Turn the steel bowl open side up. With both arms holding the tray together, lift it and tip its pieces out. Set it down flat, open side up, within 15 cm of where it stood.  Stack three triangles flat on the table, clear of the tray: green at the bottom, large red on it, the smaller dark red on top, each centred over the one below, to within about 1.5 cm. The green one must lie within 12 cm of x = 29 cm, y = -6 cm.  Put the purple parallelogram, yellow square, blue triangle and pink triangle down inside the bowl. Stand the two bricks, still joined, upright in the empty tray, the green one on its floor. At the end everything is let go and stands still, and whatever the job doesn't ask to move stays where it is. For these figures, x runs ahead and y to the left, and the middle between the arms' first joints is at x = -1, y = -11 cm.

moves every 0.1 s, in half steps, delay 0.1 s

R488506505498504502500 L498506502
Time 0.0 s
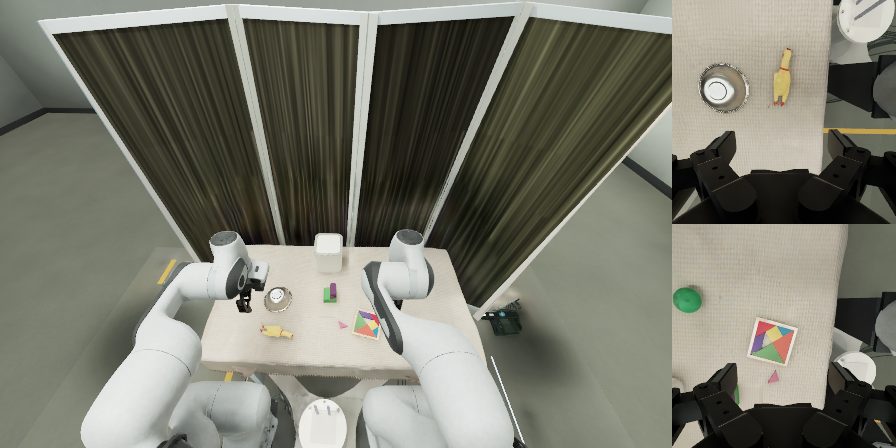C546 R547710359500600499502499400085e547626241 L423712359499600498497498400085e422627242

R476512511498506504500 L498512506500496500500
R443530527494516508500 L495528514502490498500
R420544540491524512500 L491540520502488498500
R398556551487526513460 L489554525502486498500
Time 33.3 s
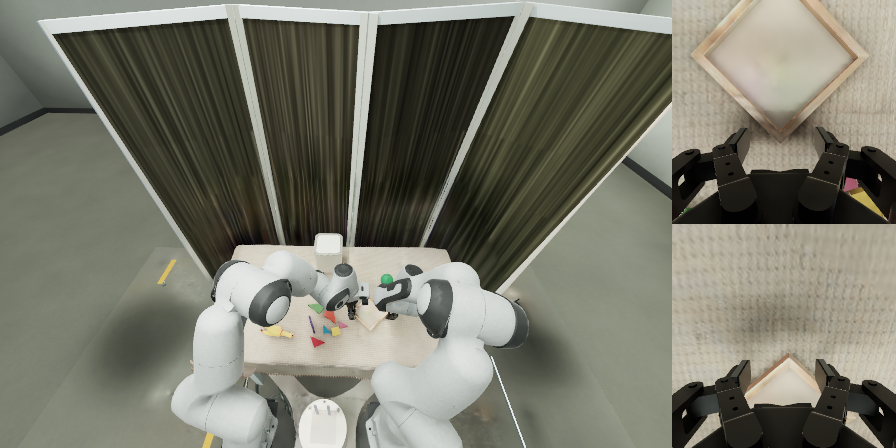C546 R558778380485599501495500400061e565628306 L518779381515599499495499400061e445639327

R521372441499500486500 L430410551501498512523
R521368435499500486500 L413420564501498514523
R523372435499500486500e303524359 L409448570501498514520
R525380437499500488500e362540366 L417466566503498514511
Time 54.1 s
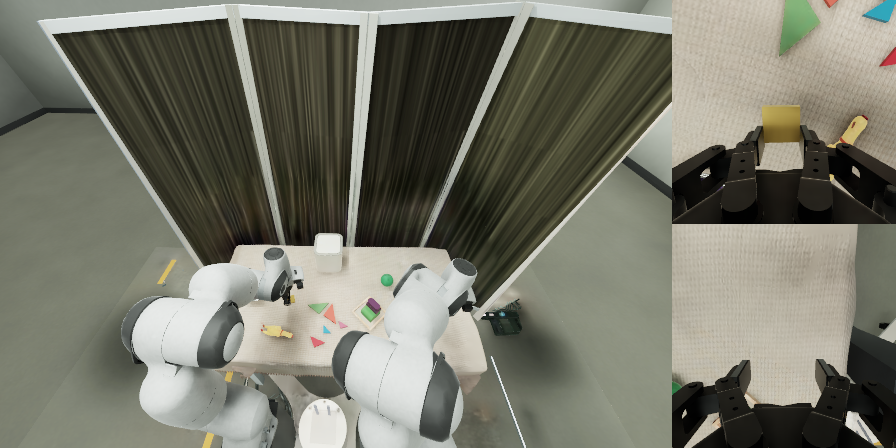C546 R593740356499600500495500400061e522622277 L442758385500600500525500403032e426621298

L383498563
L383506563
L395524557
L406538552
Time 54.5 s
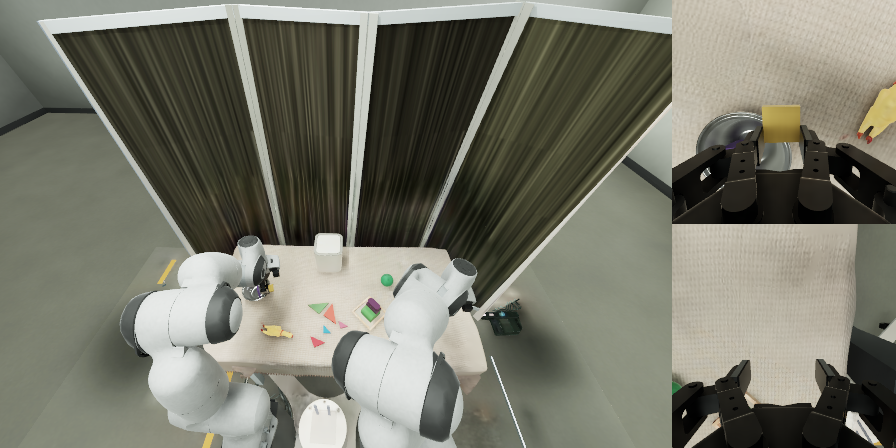C546 R593740356499600500495500400061e522622277 L417758398500600500525500403032e422623306

L434556539
L451564530
L479562517
L490554510
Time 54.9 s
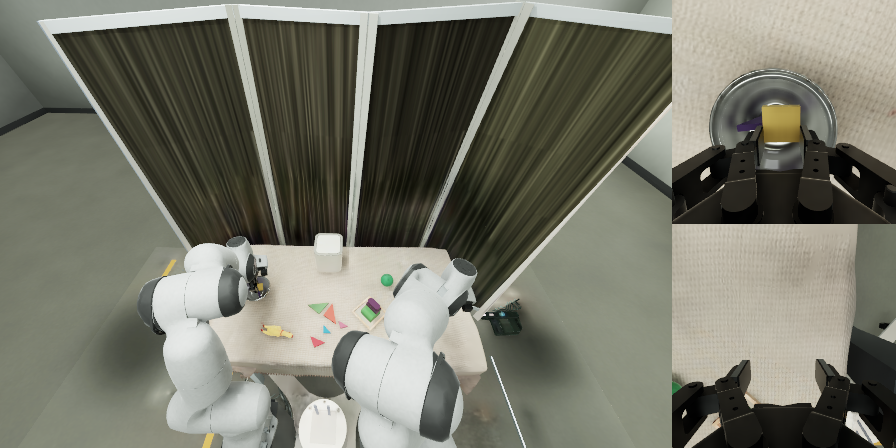C546 R593740356499600500495500400061e522622277 L403770405500600499525499403032e420630320

L500532504
L502516502
L502506498500500500514
L502506498500500500509
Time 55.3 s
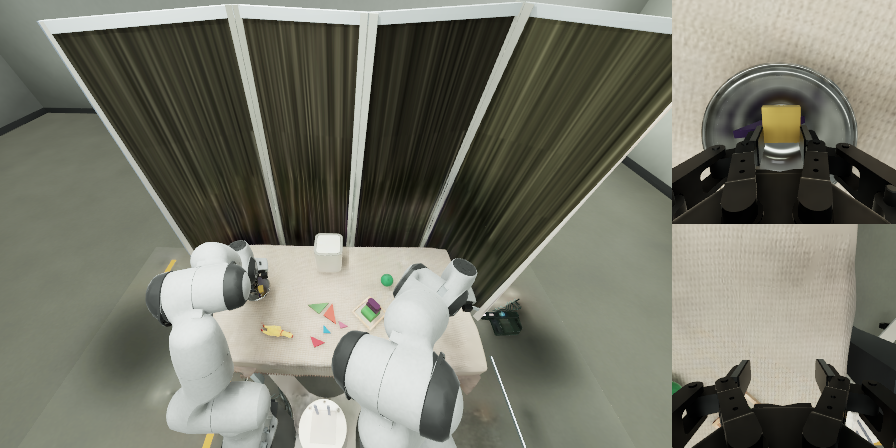C546 R593740356499600500495500400061e522622277 L402776406500600500525500403032e419633325

L502506498500500500509
hold
hold
hold
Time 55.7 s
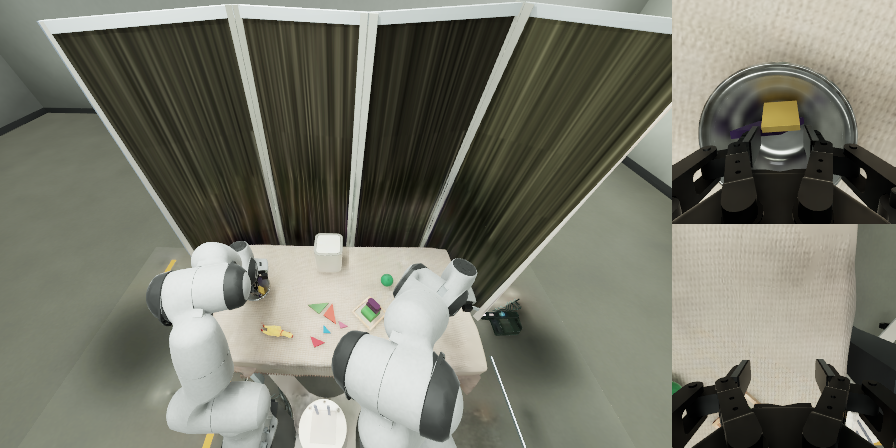C546 R593740356499600500495500400061e522622277 L402776406500600500525500403041e420633325

hold
L502486500
L504472500
L522452493
L537442486500502500500
L577456474500504500512
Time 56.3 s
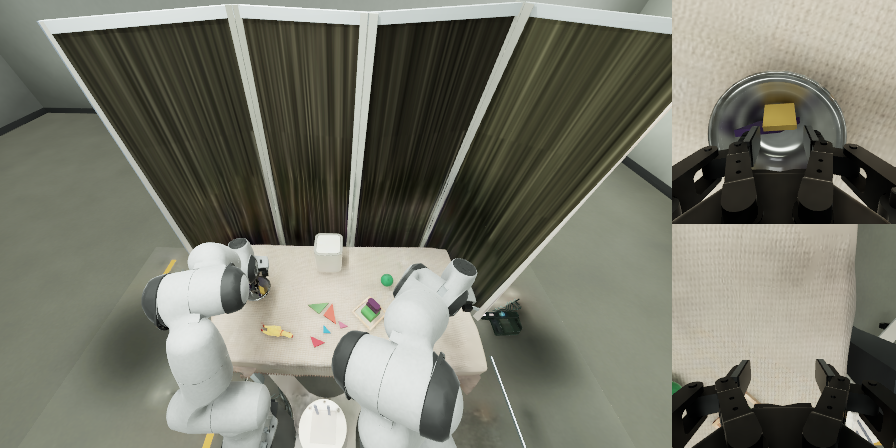C546 R593740356499600500495500400061e522622277 L405770405500600500525500403041e420630321

L601472467500506500512
L626494460500508502518
L630500462500506502510
L630510462500506500509
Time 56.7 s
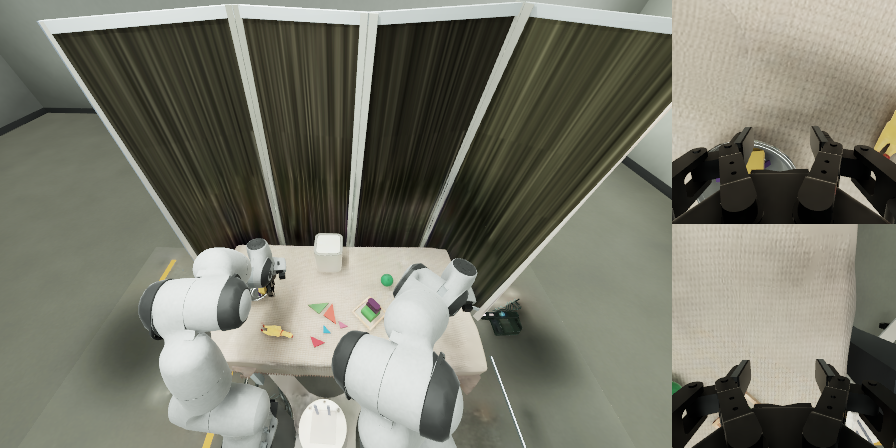C546 R593740356499600500495500400061e522622277 L428766398500600499520499402057e426626312

L628516462502506500500
L626524462502506500500
L628528462500506502500
L621528470500506500500
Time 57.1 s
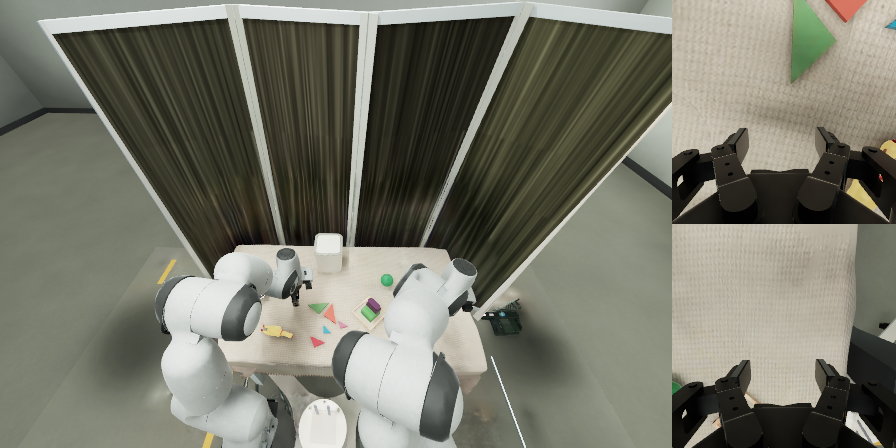C546 R593740356499600500495500400061e522622277 L457770389500600499515499401062e433626311

L611526475502506500500
L571518483
L542512490500502502500
L510502504
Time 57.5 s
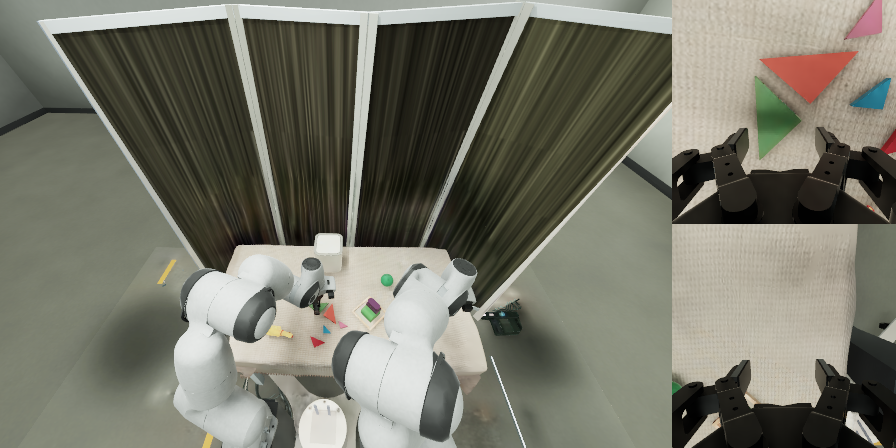C546 R593740356499600500495500400061e522622277 L477775383500600500511500401062e440629315

L500500504
hold
hold
L498498502
L498498502
L498498502
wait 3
L500508500
L500520502
L502534504
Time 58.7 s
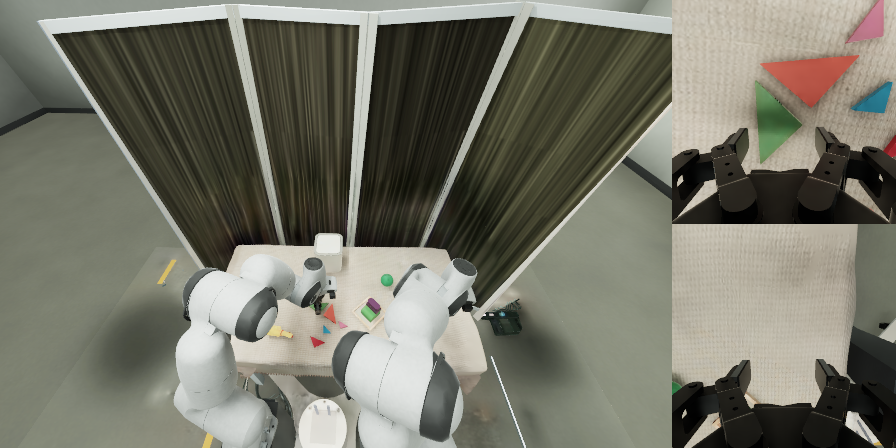C546 R593740356499600500495500400061e522622277 L478776384499600499511499401062e441630316

L504542506
L502530504
L502516502
L500504502
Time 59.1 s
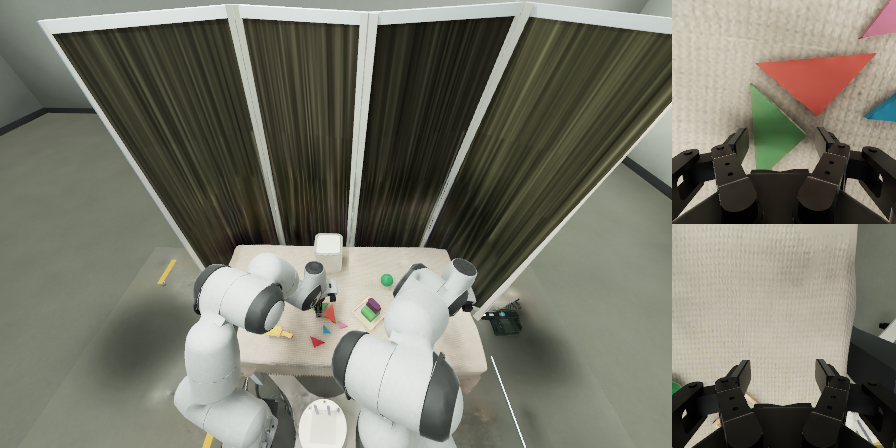C546 R593740356499600500495500400061e522622277 L478783384499600499511499401062e443633320

hold
L500502502502500498460
L502502502502500498460
L500502500500500500460
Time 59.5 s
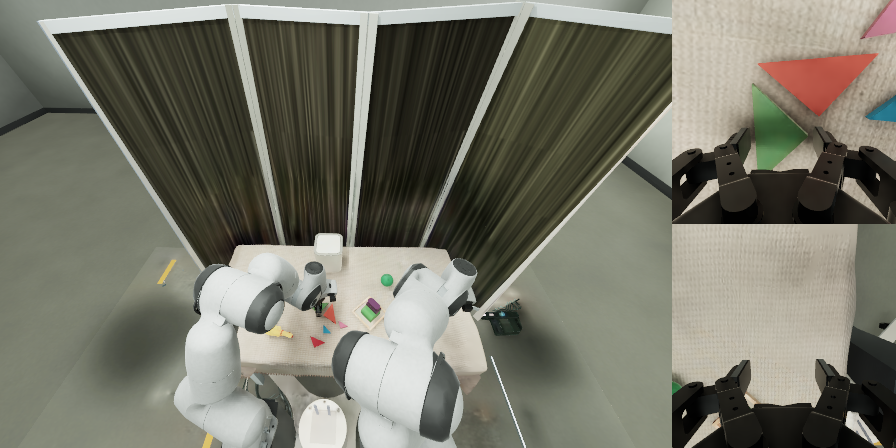C546 R593740356499600500495500400061e522622277 L478783384500600500511500401055e443633320

L500502500500500500460
L500502500500500500460
L500502500500500500460
L500502500500500500460
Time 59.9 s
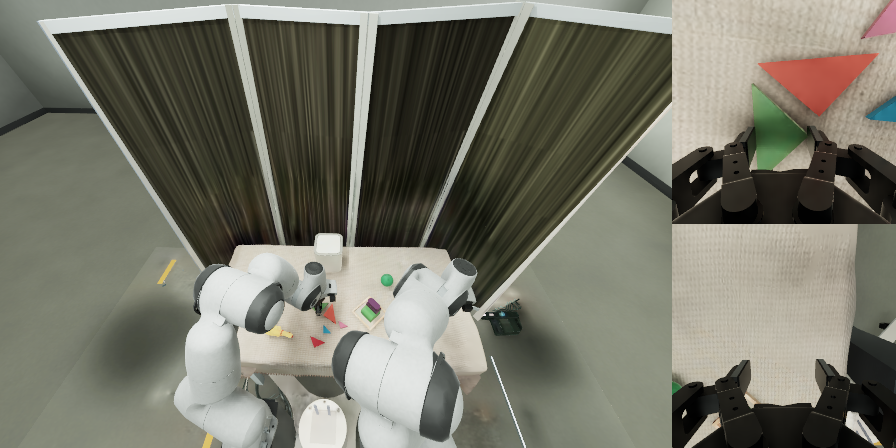C546 R593740356499600500495500400061e522622277 L478783384500600500511500401047e443633320

L500490500
L500480498
L493460488500490500490
L487446479500480500490
L474456457500464500490
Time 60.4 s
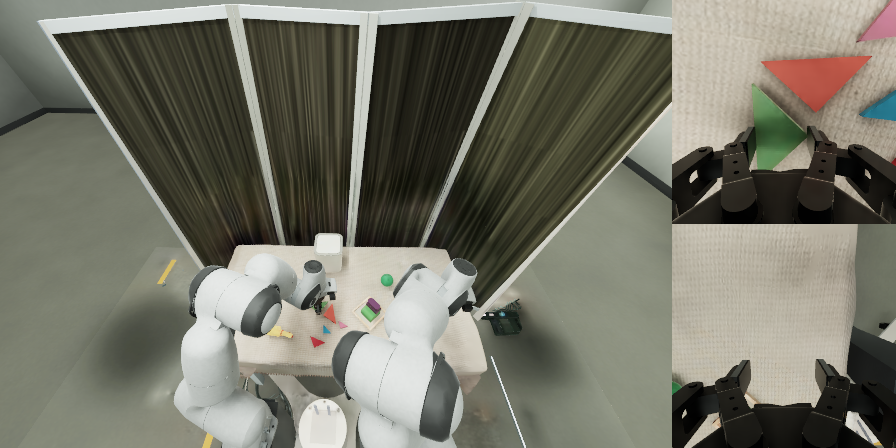C546 R593740356499600500495500400061e522622277 L477778383500600500516500401047e441630317

L463476444500450500490
L461508440500450500490
L466522448500454500490
L480534467500468500490
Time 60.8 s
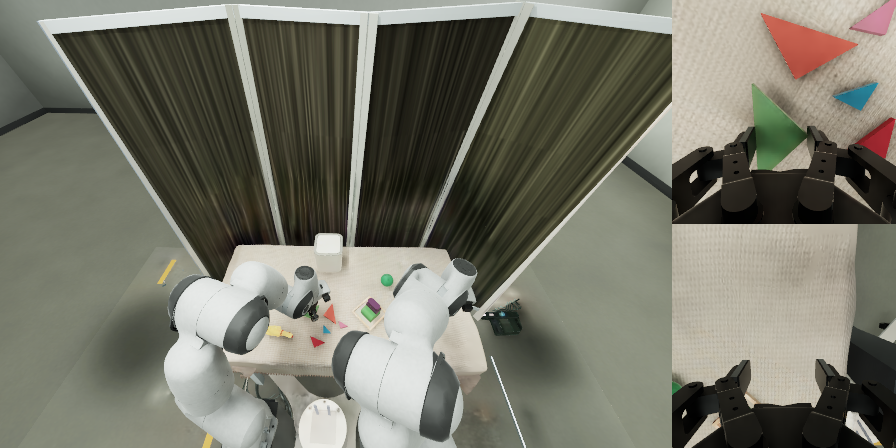C546 R593740356499600500495500400061e522622277 L470776373499600499549500413047e438626309

L491538482502482498490
L500528498502492498490
L500516500
L502500502
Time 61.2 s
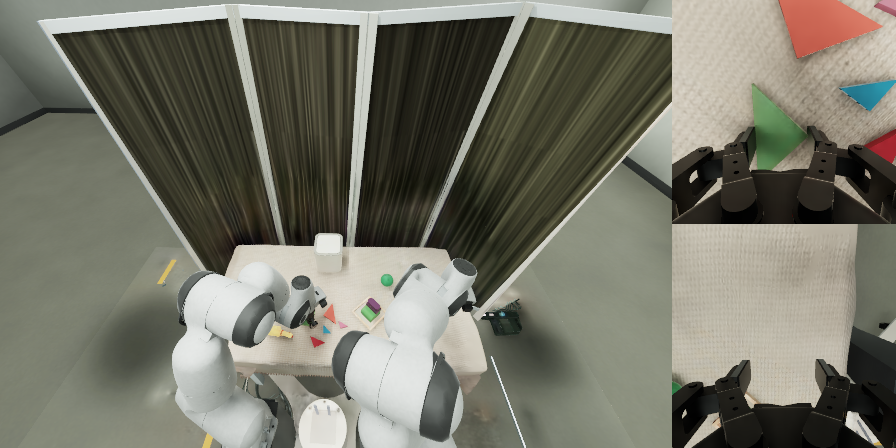C546 R593740356499600500495500400061e522622277 L467783369500600500559500419047e440627312

hold
L500498500500500500514
L500498500500500500510
L500498500500500500510
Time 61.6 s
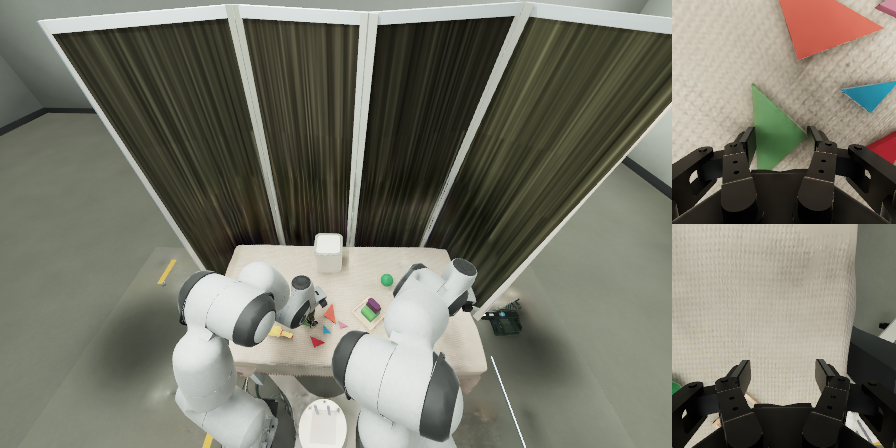C546 R593740356499600500495500400061e522622277 L468783369500600500559500419050e440628312

hold
hold
hold
L500488498
L502478498500504500500
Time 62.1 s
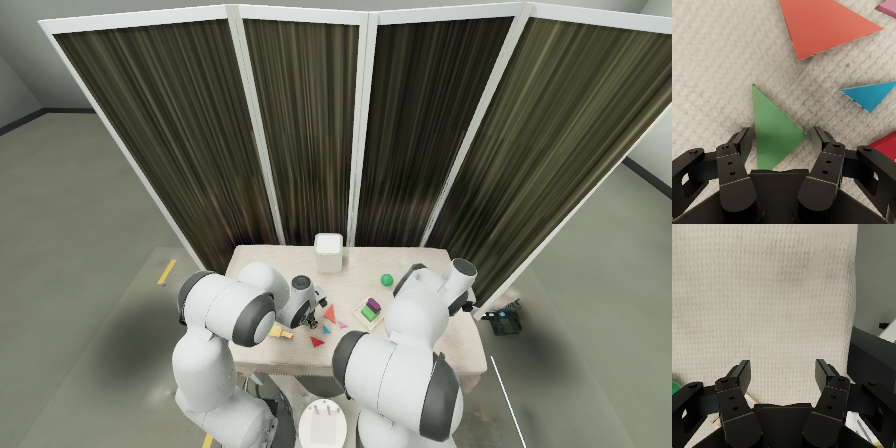C546 R593740356499600500495500400061e522622277 L468783369500600500559500419057e440627311

L510464494500524500500
L518460489500542500500
L527470483500556500480
L529480481500568500480
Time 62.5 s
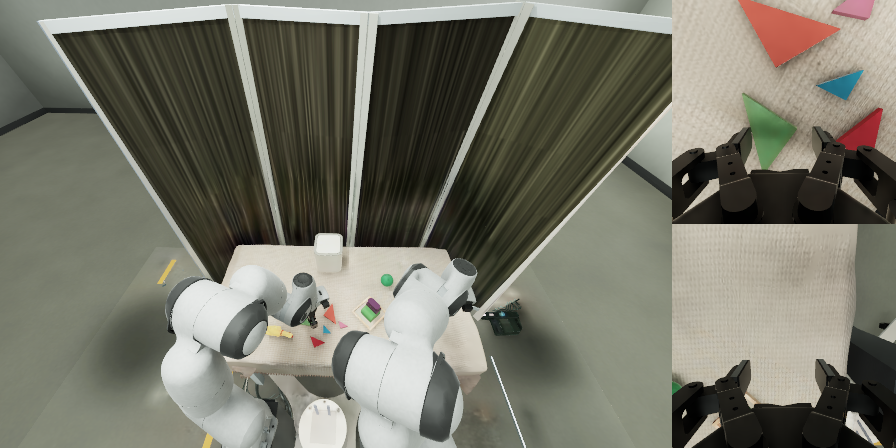C546 R593740356499600500495500400061e522622277 L471776368500600500539500408055e437624306

L533492478498572502483
L533494480500572500492
L535498482500572500500
L533500482500572500500
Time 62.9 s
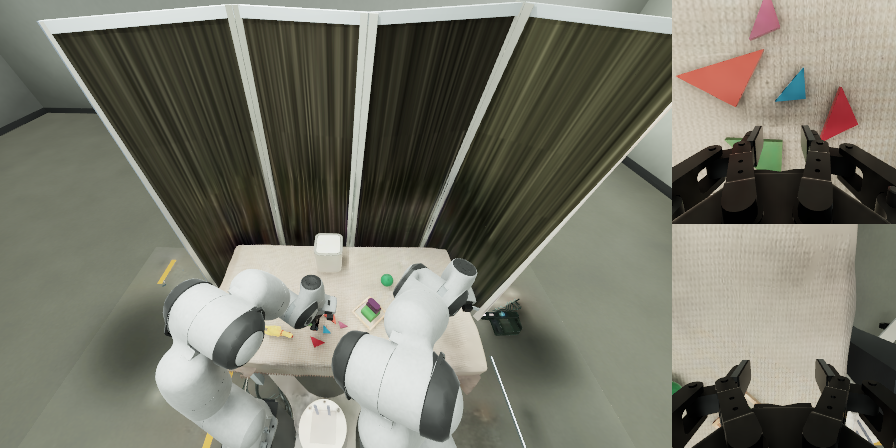C546 R593740356499600500495500400061e522622277 L478773363500600500484500401036e437623303

L533504482500570500500
L533506484500570500500
L524506489500552500500
L516504495500534500500
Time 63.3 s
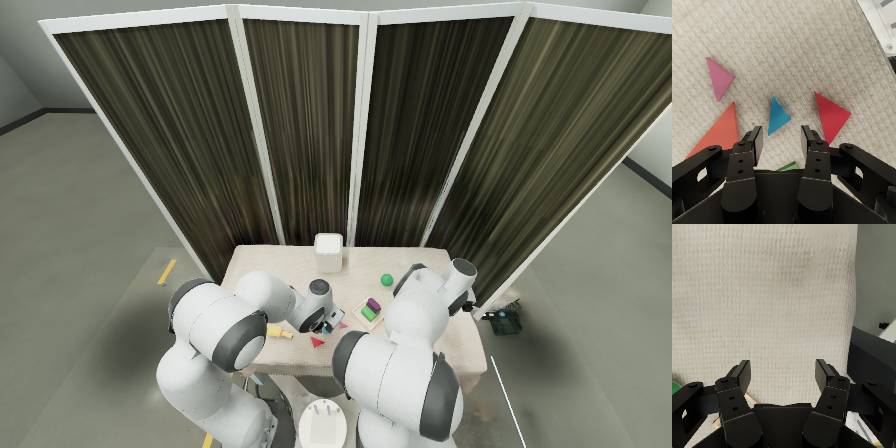C546 R593740356499600500495500400061e522622277 L485774359500600500437500422036e439624302

L506502500500518500500
hold
hold
hold
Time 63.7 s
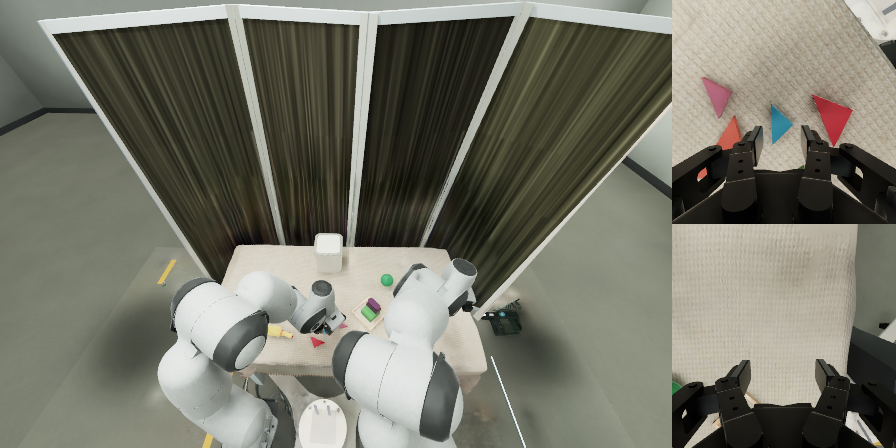C546 R593740356499600500495500400061e522622277 L486774358500600500428500430036e439624303

hold
L500512500
L500524500
L500536500
L500540502
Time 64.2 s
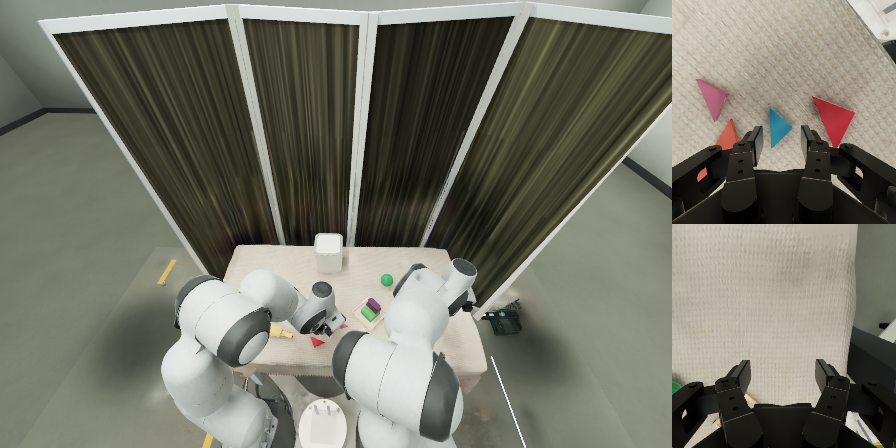C546 R593740356499600500495500400061e522622277 L486777358500600500428499430036e441625306

L500528502
L502516502
L500504502
hold
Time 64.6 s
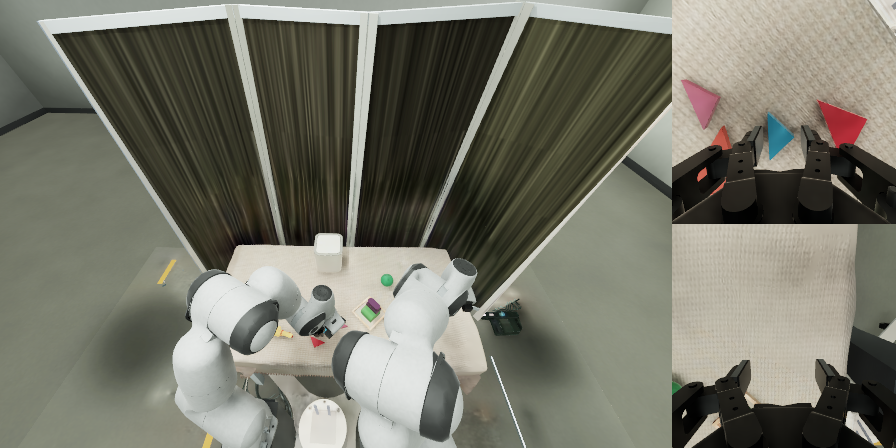C546 R593740356499600500495500400061e522622277 L486782358500600500428499430036e443628311

L500500502500500500463
L500500502500500500463
L500500500500500500467
L500500500500500500475
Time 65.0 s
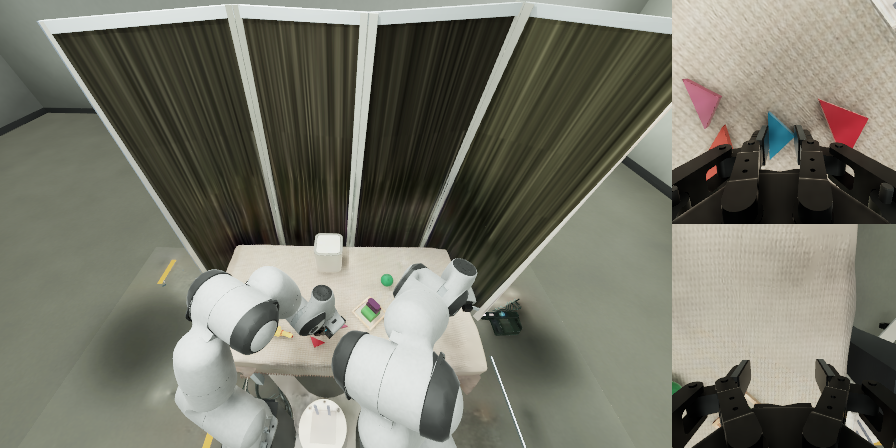C546 R593740356499600500495500400061e522622277 L486782358500600500428500430024e443628311

L500500498500500500478
L498500498500500500478
L496490500500500500478
L494480500
L475458513
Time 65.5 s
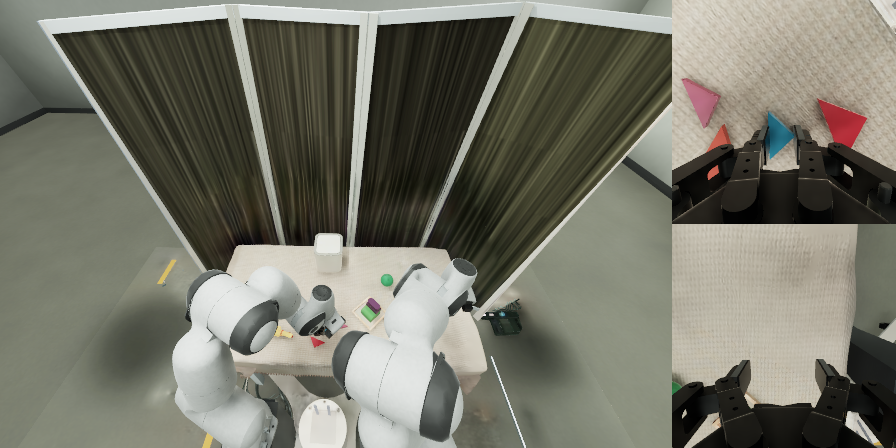C546 R593740356499600500495500400061e522622277 L486782358500600500428500430022e442627310

L457446522
L422444540
L404450548
L389458557
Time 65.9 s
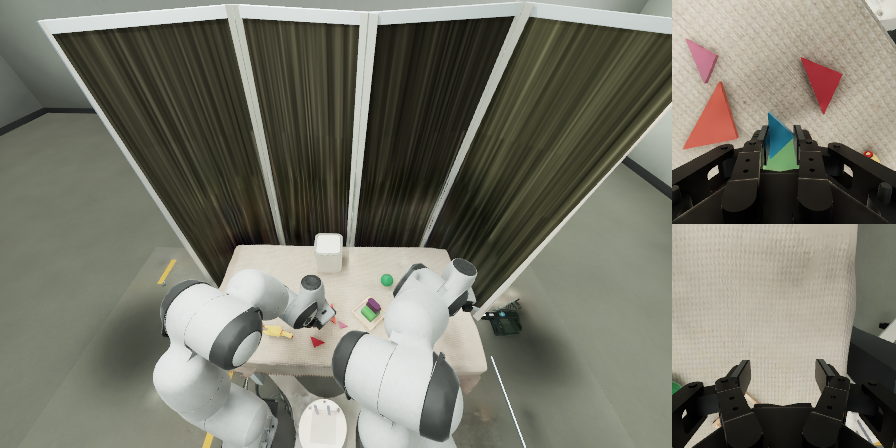C546 R593740356499600500495500400061e522622277 L474772364499600500428500430022e435623302

L385462559
L383470559
L385474561
L383480563
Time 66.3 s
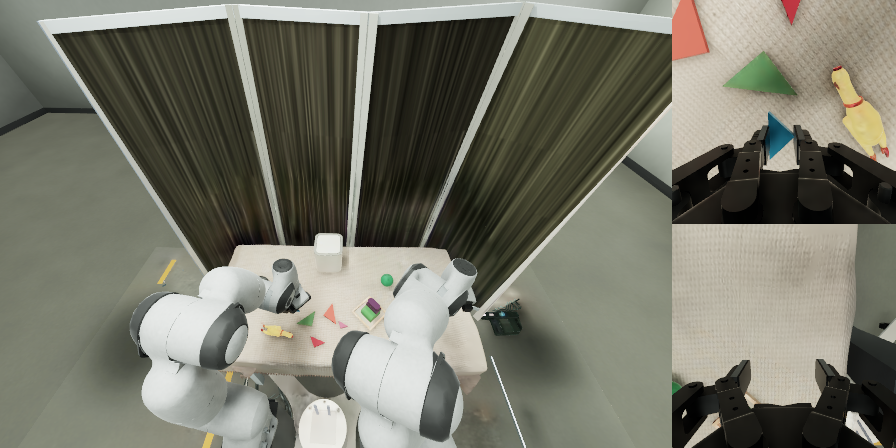C546 R593740356499600500495500400061e522622277 L449765377500600500428500430022e428621298

L385484563
L383494565
L383498565
L385508565
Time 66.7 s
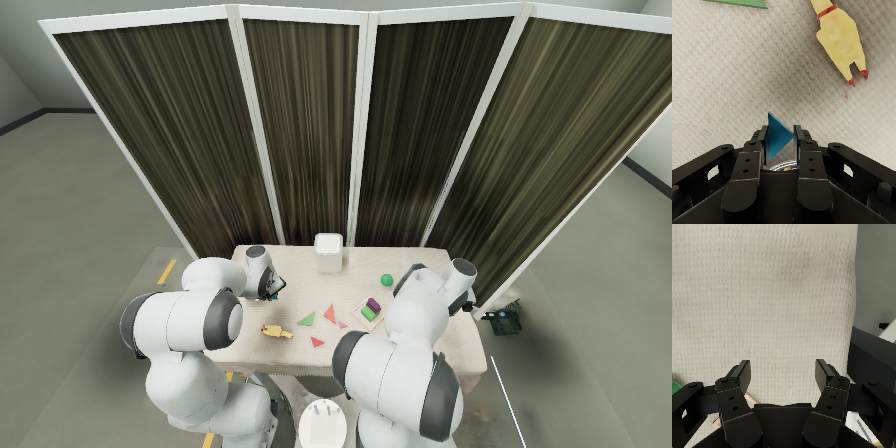C546 R593740356499600500495500400061e522622277 L424762390499600500428500430022e423622304

L387514563
L410530552
L428540543
L463544526
